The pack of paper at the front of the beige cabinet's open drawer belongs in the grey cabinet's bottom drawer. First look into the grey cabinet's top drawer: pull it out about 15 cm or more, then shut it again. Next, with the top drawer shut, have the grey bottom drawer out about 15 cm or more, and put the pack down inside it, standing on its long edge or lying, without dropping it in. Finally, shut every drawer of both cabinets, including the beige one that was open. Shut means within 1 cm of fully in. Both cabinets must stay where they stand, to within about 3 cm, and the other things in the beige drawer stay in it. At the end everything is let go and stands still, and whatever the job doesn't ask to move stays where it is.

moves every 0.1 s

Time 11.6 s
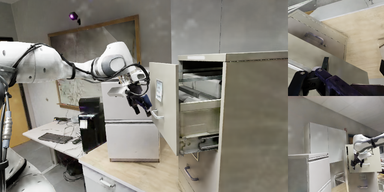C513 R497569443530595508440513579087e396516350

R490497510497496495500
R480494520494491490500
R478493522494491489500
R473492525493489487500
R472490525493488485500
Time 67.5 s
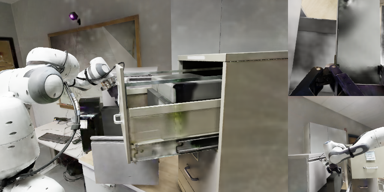C513 R471580494545589497496498400056e410516380

R499509490501506502490
R499508490502506501490
R499508491502506501490
R498506490502506501490
R498503490502506501490
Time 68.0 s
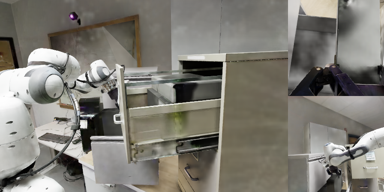C513 R471583495545589497497498400056e410516380

R498500489502507502490
R499498489502507502490
R499498489501507502490
R499498489501507502490
R497498490501506502490
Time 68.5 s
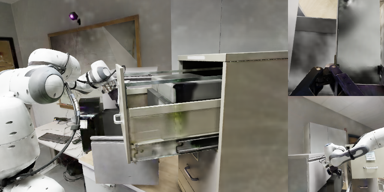C513 R472584494545589497494499400056e410516380

R496498491500504502490
R493498492
R493498493
R493499495
R496500497
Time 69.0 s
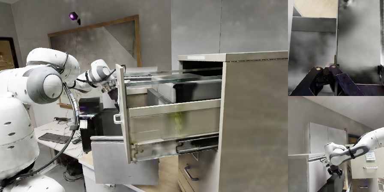C513 R471583492544590496491499400056e410516379

hold
hold
R502501501
hold
hold
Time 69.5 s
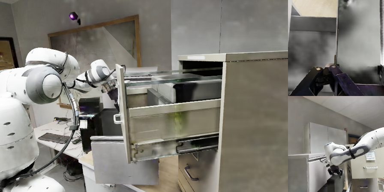C513 R471583491543590495491499400056e410516379

R500500502
R500500502
R498504503
R495509504
R496524505
R497537507
R499534507
R501540509
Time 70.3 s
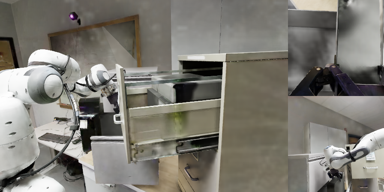C513 R469591492542591494491497400056e410516380

R503542510
R504543510502499497490
R505547509502499497490
R506549507502500497490
R505551506
